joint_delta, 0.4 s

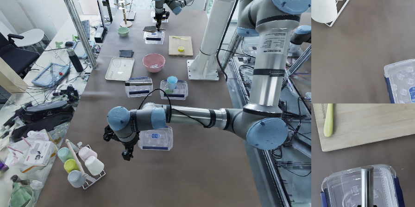R joints 48 -91 117 -82 121 -115, 406 -446 137, 0 0 -100, 23 97 0, 17. L joints -94 -93 -91 -77 -137 22, 486 843 251, -6 -3 -100, -23 -97 5, 88. Camera 368 1123 1015, 3 -59 -81, -100 -4 0

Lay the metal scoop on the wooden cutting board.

R522502540448513478483
